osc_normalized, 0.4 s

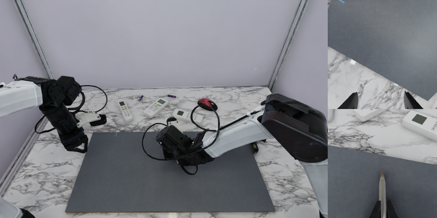R 330 -6 37, 77 16 -62, 19 -98 -1, 7. L 271 302 123, 9 -14 -99, -86 -51 -1, 55. Camera -186 36 656, 76 -2 -65, -3 -100 -1

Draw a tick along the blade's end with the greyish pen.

[0.074, -0.292, 0.058, 0.034, 0.222, -0.152, 1.00, 0.000, 0.000, 0.000, 0.000, 0.000, 0.000, -0.19]
